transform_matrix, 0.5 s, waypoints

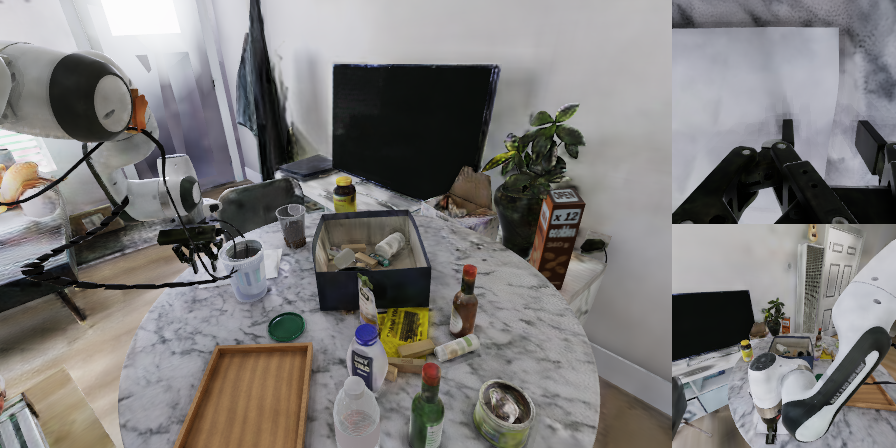R 515 424 8, -2 -1 -100, -71 70 0, 50. Camera 156 -426 575, 66 58 -48, 63 -77 -7
matrix: -0.701 -0.713 -0.015 0.515 -0.713 0.701 -0.011 0.424 0.019 0.003 -1.000 0.008; gripper: 0.050

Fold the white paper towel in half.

matrix: -0.700 -0.714 -0.016 0.515 -0.714 0.700 -0.016 0.424 0.022 0.000 -1.000 0.008; gripper: 0.010
